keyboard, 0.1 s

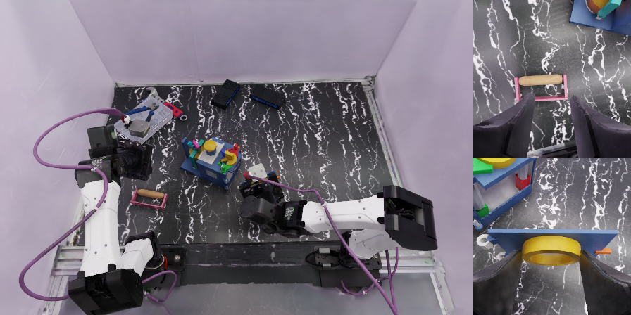R 62 837 380, -18 37 91, 93 -23 28, 60. L -288 757 405, 16 77 62, 97 0 -25, 36. Camera 962, -1 87 50, 100 1 0

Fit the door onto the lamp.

R> a5 f3 w5 j1 x41 L> x1
